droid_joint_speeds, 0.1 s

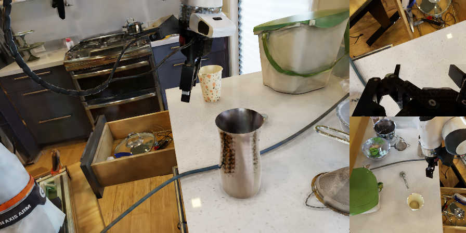R joints 7 -1 -17 -123 10 110 28, 482 -41 123, -17 19 -97, 68 73 2, 88. Camera 229 -515 373, 34 80 -50, 87 -47 -16

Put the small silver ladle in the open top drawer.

[1.01, 0.76, -1.19, 0.56, 0.41, 0.23, 0.91, 0.00]
